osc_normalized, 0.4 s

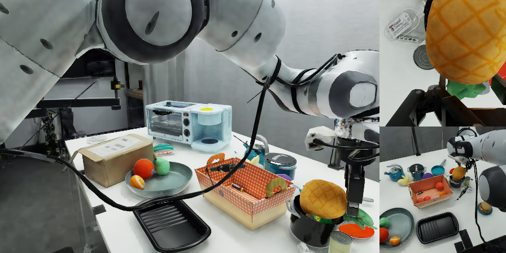R 716 -199 111, -1 -5 -100, 91 42 -3, 63. Camera 104 -407 457, 57 78 -26, 80 -60 -3

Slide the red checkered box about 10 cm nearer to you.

[0.000, 0.004, 0.325, 0.000, 0.000, 0.000, -0.71]
